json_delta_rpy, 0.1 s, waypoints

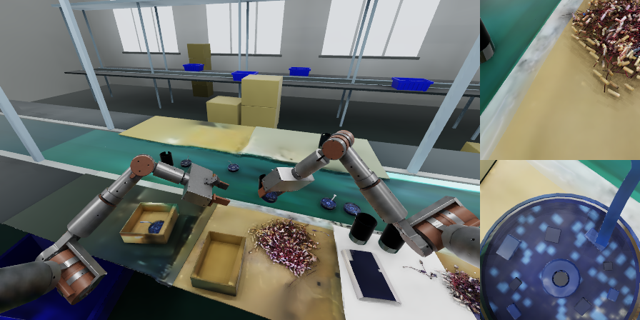R 684 -107 149, 34 47 -81, 41 -85 -32, 66. L 683 54 145, 11 -84 -53, -99 -10 -6, 71. Base. Camera 146 0 618, 85 0 -52, 0 -100 0

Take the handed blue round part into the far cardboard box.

{"right": {"position": {"x": 0.0, "y": -0.1, "z": 0.0}, "rotation": {"roll": 0.0, "pitch": -0.1, "yaw": -0.4}, "grip": 0.88}, "left": {"position": {"x": -8.7, "y": -88.0, "z": 9.1}, "rotation": {"roll": -14.1, "pitch": 3.6, "yaw": 5.7}, "grip": 1.00}, "base": {"forward": 0.0, "left": 0.0, "turn_left": -0.1}}
